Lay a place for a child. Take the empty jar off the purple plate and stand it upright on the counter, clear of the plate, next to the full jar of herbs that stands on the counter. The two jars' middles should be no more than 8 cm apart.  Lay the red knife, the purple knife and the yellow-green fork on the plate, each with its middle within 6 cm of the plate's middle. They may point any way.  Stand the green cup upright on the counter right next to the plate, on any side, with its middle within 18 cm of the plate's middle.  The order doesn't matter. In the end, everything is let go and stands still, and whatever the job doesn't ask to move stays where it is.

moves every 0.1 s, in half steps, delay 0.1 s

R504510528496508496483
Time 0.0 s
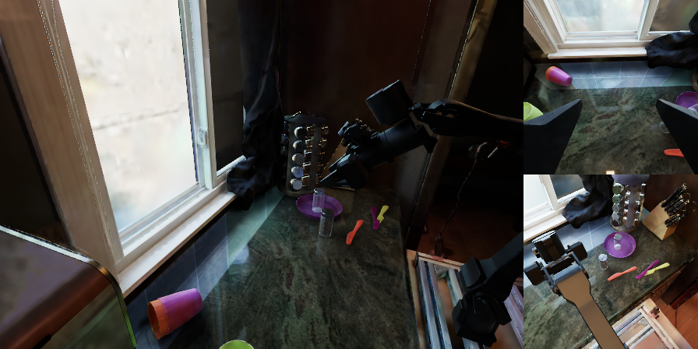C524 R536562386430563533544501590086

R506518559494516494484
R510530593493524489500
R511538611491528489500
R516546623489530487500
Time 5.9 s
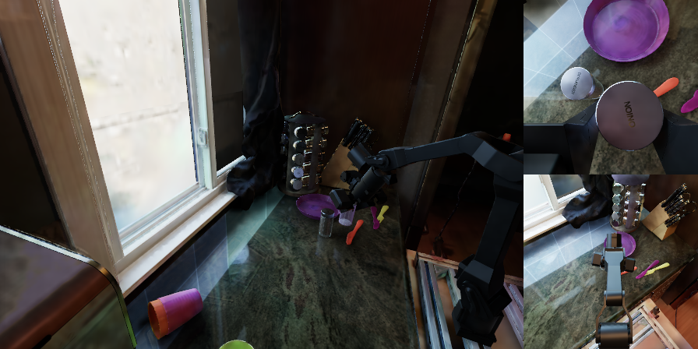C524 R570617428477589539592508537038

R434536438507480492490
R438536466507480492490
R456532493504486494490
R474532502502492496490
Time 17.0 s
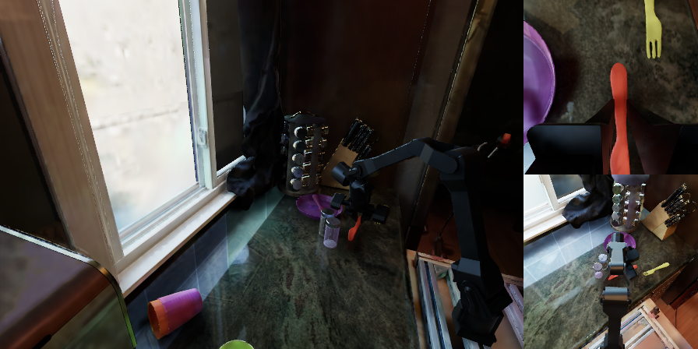C524 R590632445525592530580498440011

R498486502
hold
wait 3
R484486529500488504490
R470472558501478508490
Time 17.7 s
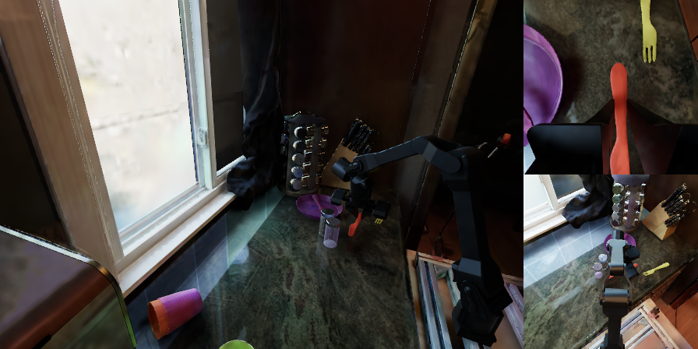C524 R589629447524592531581499441011

R454468593505462512490
R442474616507450514490
R437484630513442511490
R435494630517440509490
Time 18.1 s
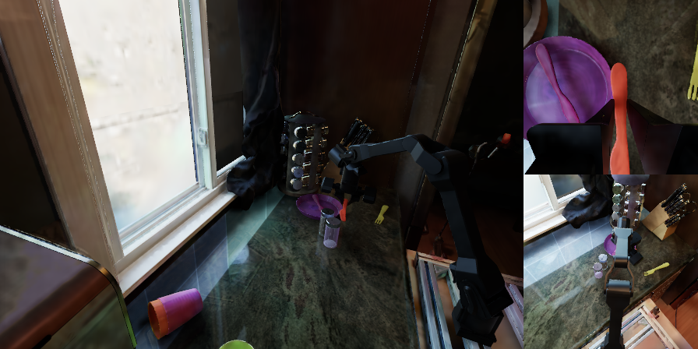C524 R577625469503592539595510470011

R446504613520446505490
R456504595520454505490
R472516562514470503490
R481524539508482501490
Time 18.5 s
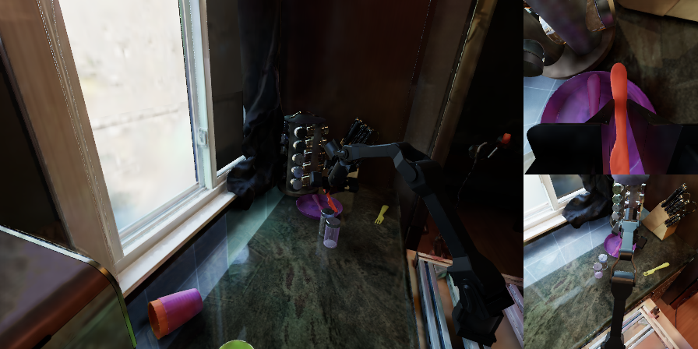C524 R568627488485586548599515503011

R493524518504492500490
R498520506
R502512502500498500516
R502502502500500500516
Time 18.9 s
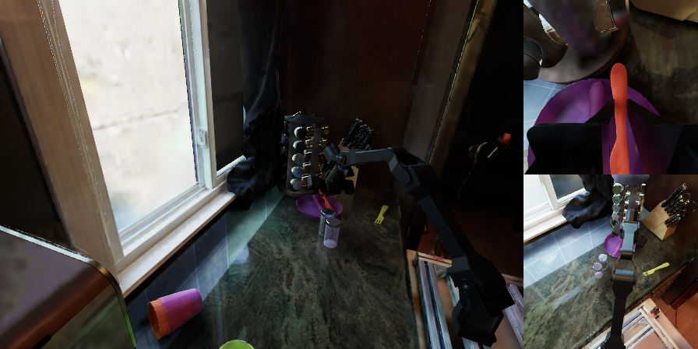C524 R567631490483586549599516506012

R500498500500500500515
hold
hold
hold
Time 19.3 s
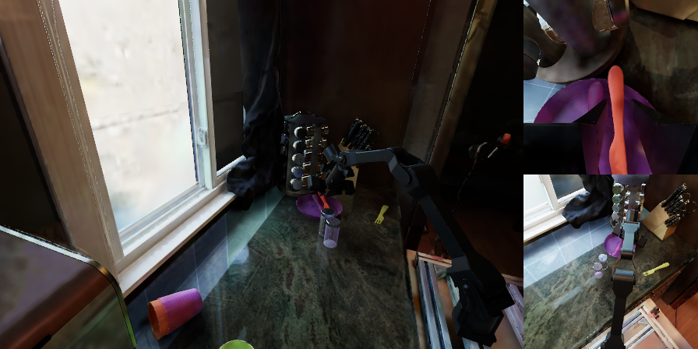C524 R567631490483586549599516506027

hold
R504472498
R508446497500502498500
R541440485498516496518
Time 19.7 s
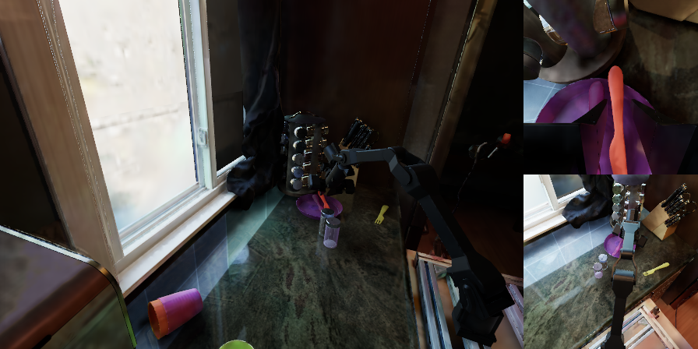C524 R567627490483586548599516506027

R572452473496526494518
R611480459493542491507
R629500452491548489500
R638516443493552489500
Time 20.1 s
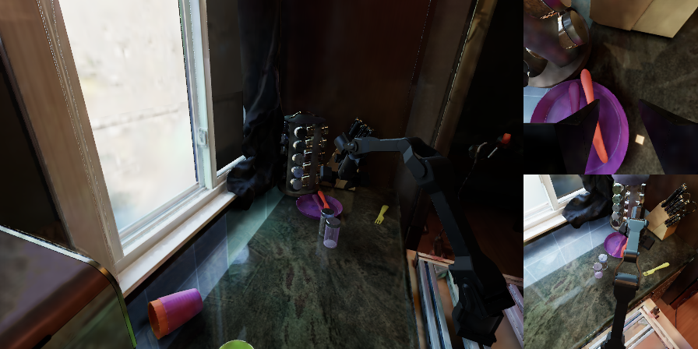C524 R587620483501588547598509481045

R638524439493552489500
R630528440495550490500
R620524442497548490500
R585532457498534494500
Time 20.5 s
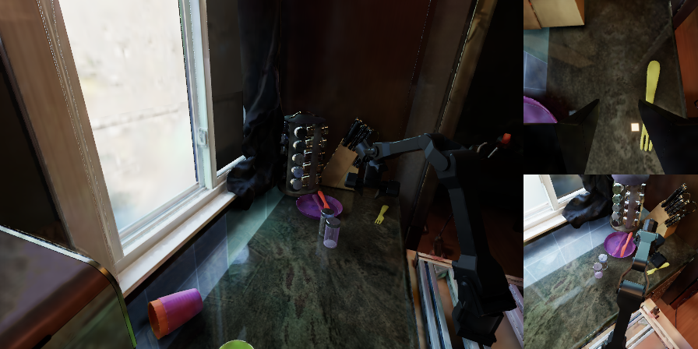C524 R614625471523589539586500448045

R554540471498522496500
R523526487500508498500
R506510496
R500500500
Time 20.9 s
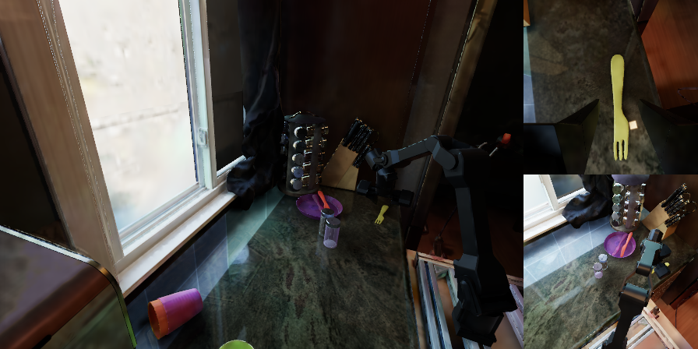C524 R621630467529588537580499440045

hold
hold
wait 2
R504524500500498500486
R504546500498496500486
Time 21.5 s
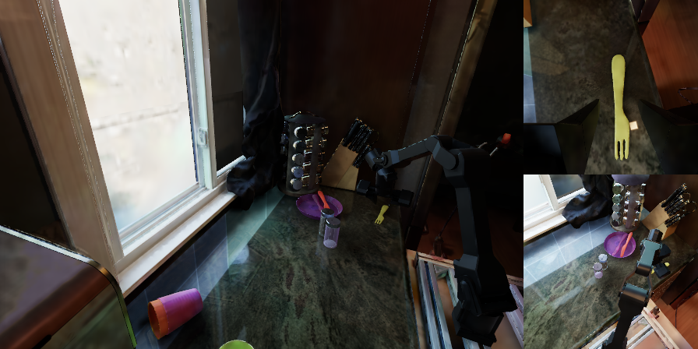C524 R621630467529588538581499441033

R504546500
R502534500
R500520500
R500514500
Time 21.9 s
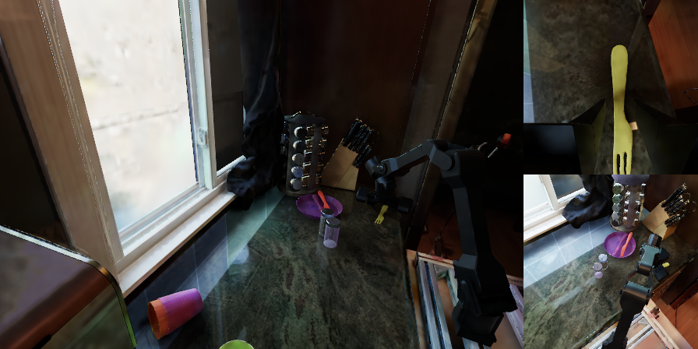C524 R621638467528589537581499442032

R500506500500500500468
R500502500500500500468
R500502500500500500484
R500502498500500500490
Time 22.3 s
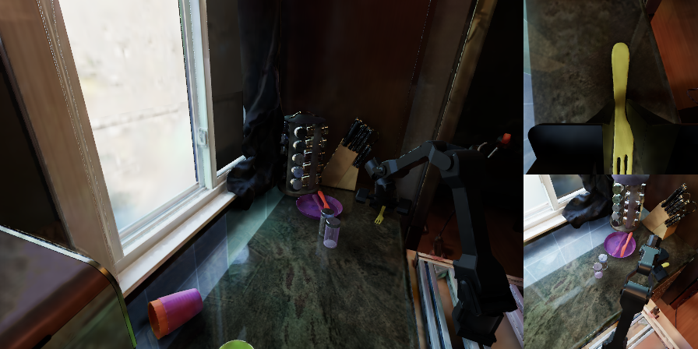C524 R621638468528588538581499442010

R500502498500500500490
R500502498500500500490
R500486500
R500470500
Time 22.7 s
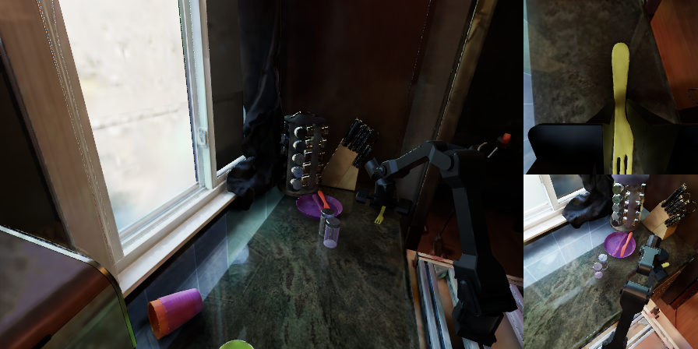C524 R621638467528588537581499442010

R500454500
R500448502
R500468502
R500490502
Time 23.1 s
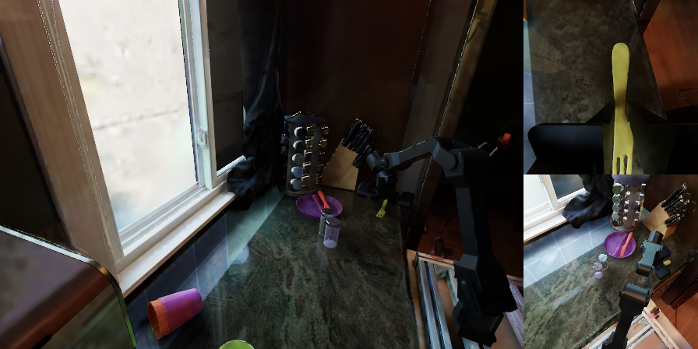C524 R621630467528588537581499442010

hold
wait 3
R469494508500490500490
R439490512498480500490
R401484519498470500490
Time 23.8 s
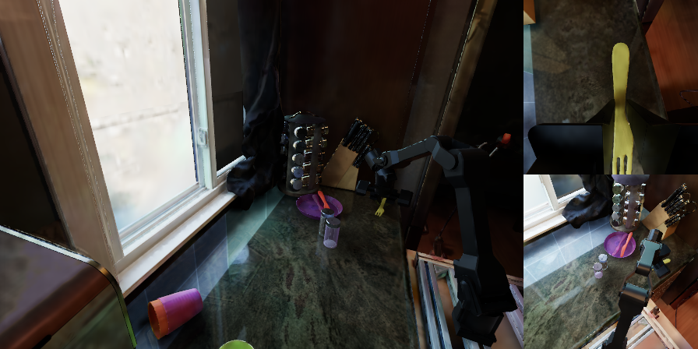C524 R618630468527588538584499445010

R382480524500466500490
R368478525500462498490
R364476525500462498490
R362478519500462500490
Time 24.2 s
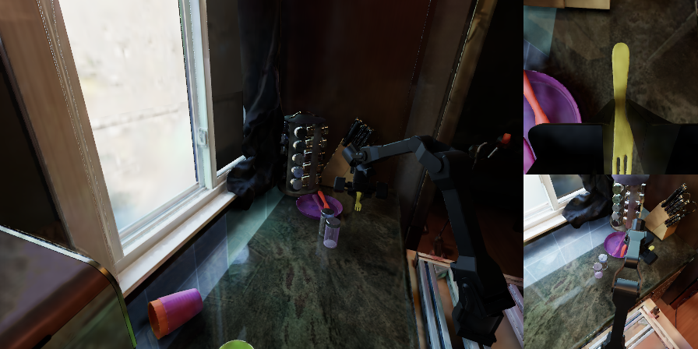C524 R590625474516589544595498470010

R363482515500462500490
R365492511500464500490
R367500507500464502490
R392516503500472502490
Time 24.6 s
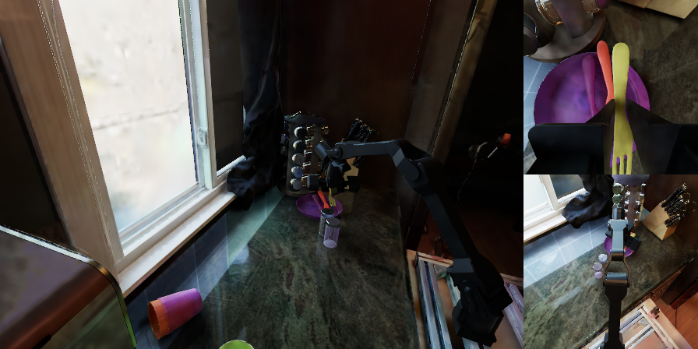C524 R563624476503589546600499495010

R416526500500478500490
R450530503500488500490
R470530500500492500490
R486526499
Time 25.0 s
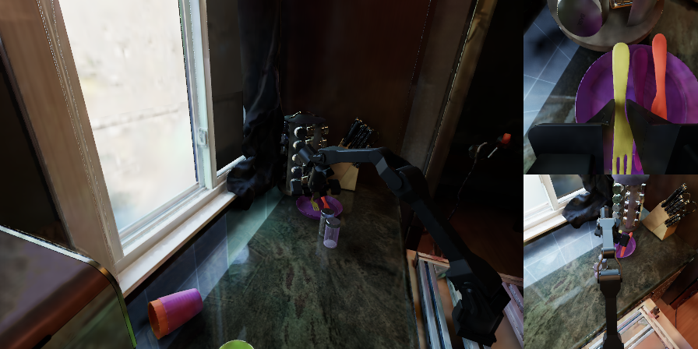C524 R551629476498589546600499506010

R494520500
R496510500500498500516
R500502500500500500516
R498500500500500500515
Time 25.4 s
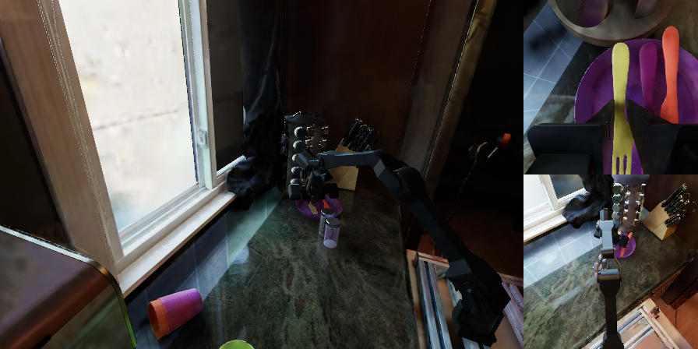C524 R550632476498589546600499507029

hold
hold
hold
hold
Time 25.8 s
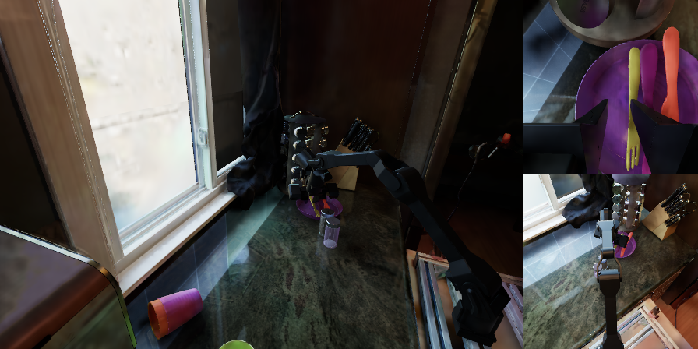C524 R550632476497589546600499507026

R498472494
R497444486500496502500
R487422451502488504540
R479418420502480506540
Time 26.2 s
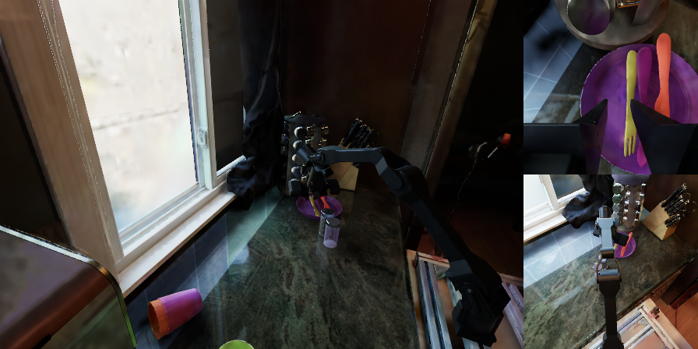C524 R549623472495589546600500510040

R469434390501472508540
R466444376501468508524
R459460369504464506510
R453472367506462506500
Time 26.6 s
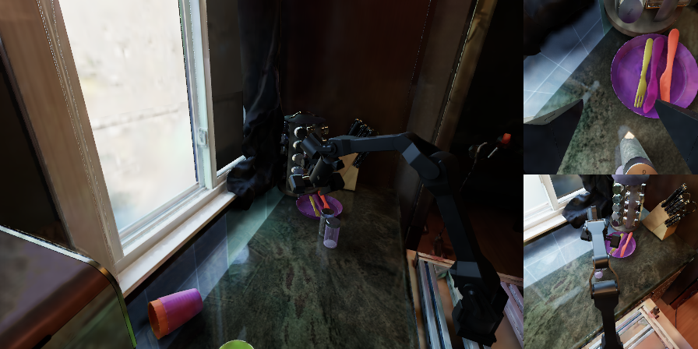C524 R542610448481588544595505531085

R453486365506460504500
R451492364506458504500
R453496365506458504500
R453502363506456504500
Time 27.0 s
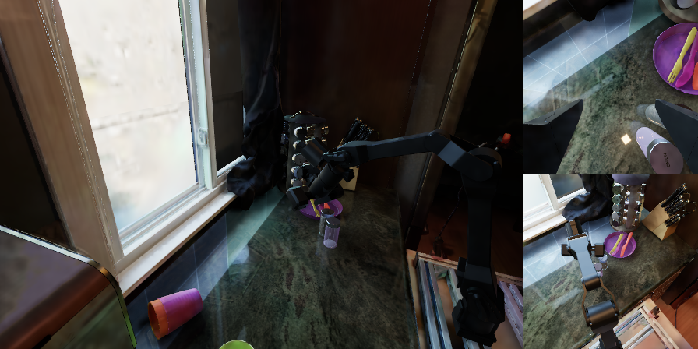C524 R532608421466585540582506557085

R455504363506454504500
R457508361506454502500
R459506361506452504500
R461508361506452504500
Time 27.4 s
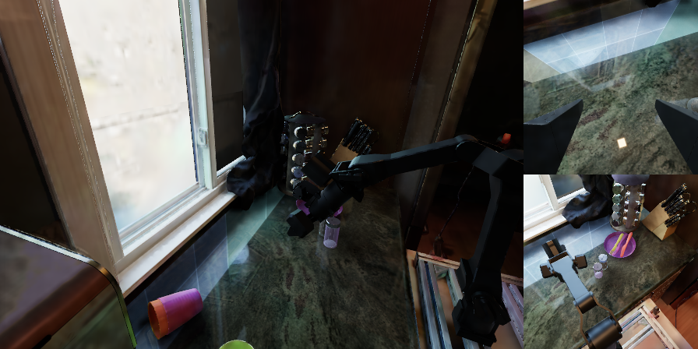C524 R524609393452583530560505580085

R463510363508452505500
R463508361508450507500
R461506359506450506500
R459504361506450506500
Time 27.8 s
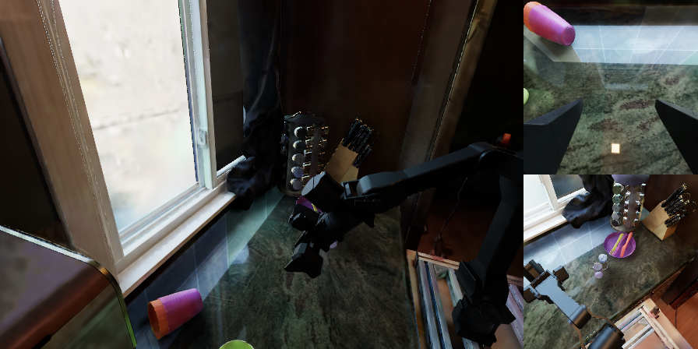C524 R516611365441579515528503596085

R457502361503452508500
R455504361503454508500
R453502367503458508500
R452500371501460508500
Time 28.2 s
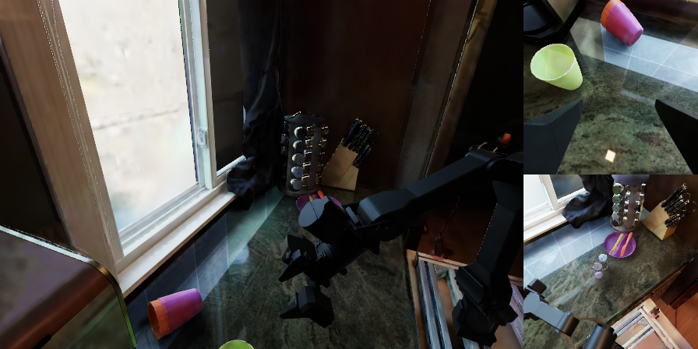C524 R507612337435576497497502600085

R461502395500468506500
R467502416502474504500
R481500457502486502500
R495502484
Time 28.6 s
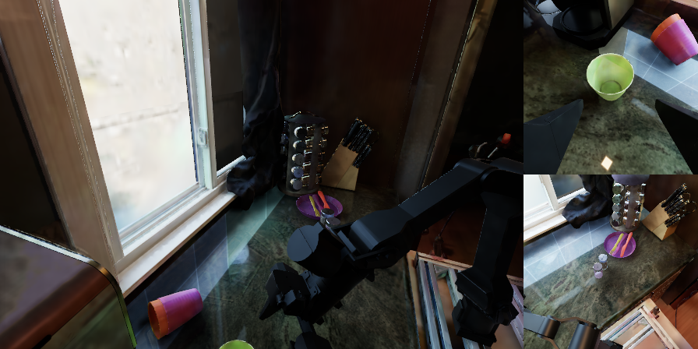C524 R501612319435574485478501598085

hold
hold
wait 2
R480524493
R463548486
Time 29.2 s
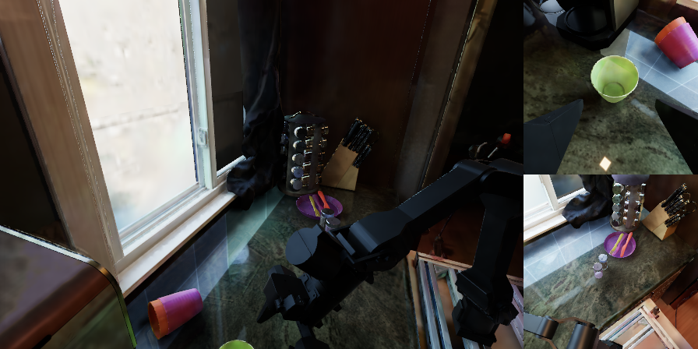C524 R500614319435574485478501598085

R447564482
R441568482
R451554487
R465538490
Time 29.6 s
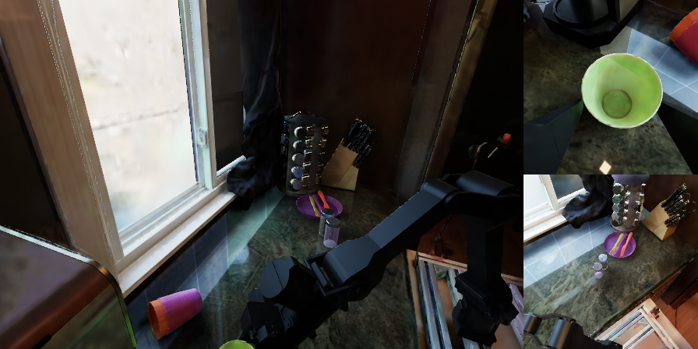C524 R490627316435575485478501598085

R482516495498500502467
R494504500498500502467
R502500502500500500481
R502498500500500500490
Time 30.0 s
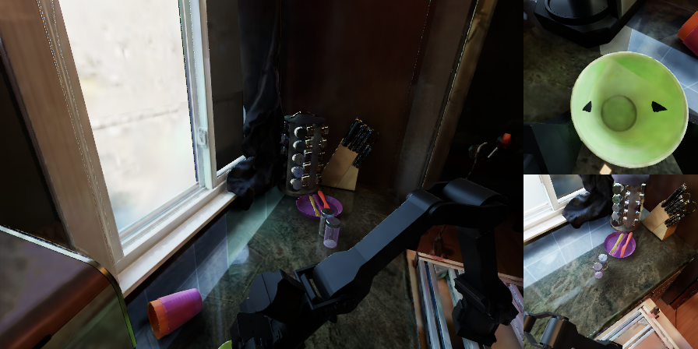C524 R488629316434574485478501598062

R500500500500500500490
R500500500500500500490
hold
R500484500
R500468498
R500458502
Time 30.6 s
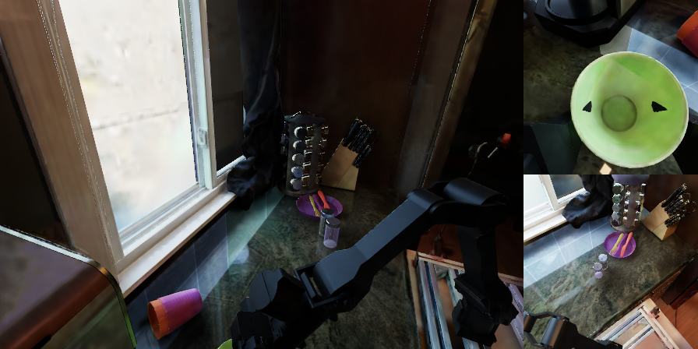C524 R488627316435574485478501598062

R498454502
R498470500
R500490500
hold
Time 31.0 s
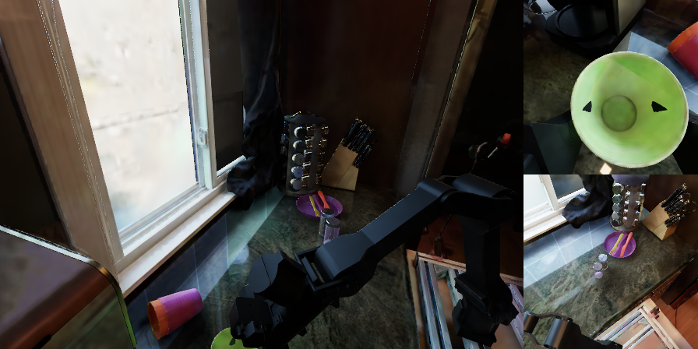C524 R487621315434574485478501598062

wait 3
R512500535500504498490
R522496568500510498490
R531494610498516500490
R537496631498518500490
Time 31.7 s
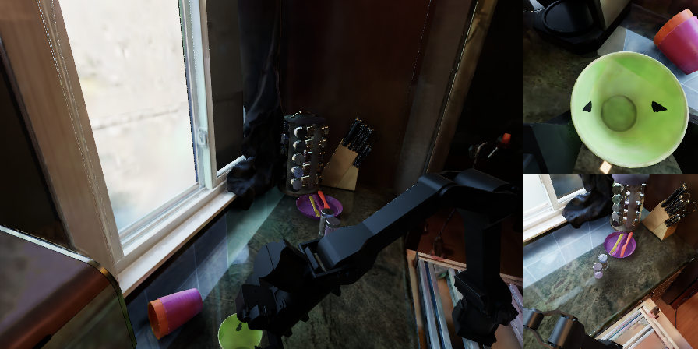C524 R491620327434575489484501599062

R539498643498522500490
R537498643500524498490
R533500644498524498490
R530498646498524500490
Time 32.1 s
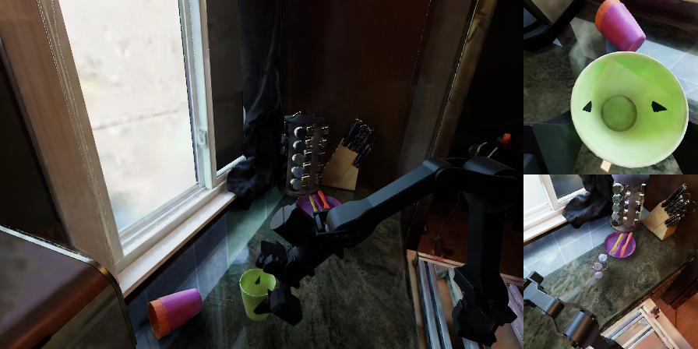C524 R498620357434575498501503600062

R528498646498524500490
R526498646498524500490
R522496648498524500490
R520496648498524500490
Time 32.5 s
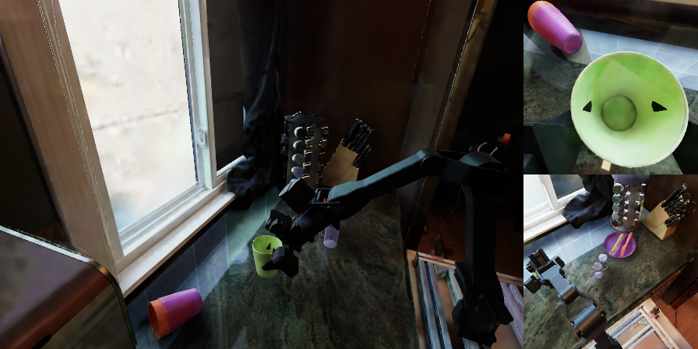C524 R503619387434575508518505598062

R520494648498522502490
R520498648498522502490
R522496648500522502490
R522498646502520500490
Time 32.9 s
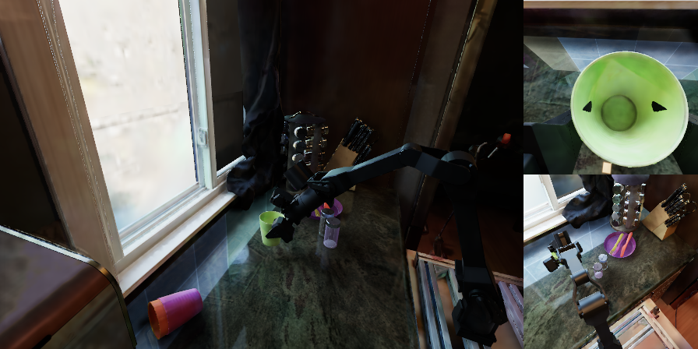C524 R507619417436575518534506594062

R526500646502518500490
R526502646502518500490
R530508646502516500490
R533514642504516500490
